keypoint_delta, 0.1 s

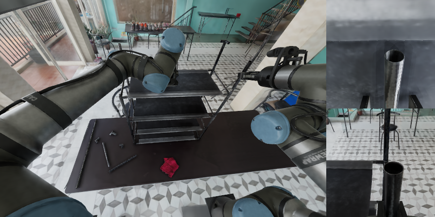R 389 282 471, -10 50 86, 99 -1 12, 15. L 22 390 544, -6 86 50, -99 0 -12, 46. Camera 952, 5 76 65, 100 -6 0

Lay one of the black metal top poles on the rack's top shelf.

R497499502512503499483501497 L499494498505500500496500498
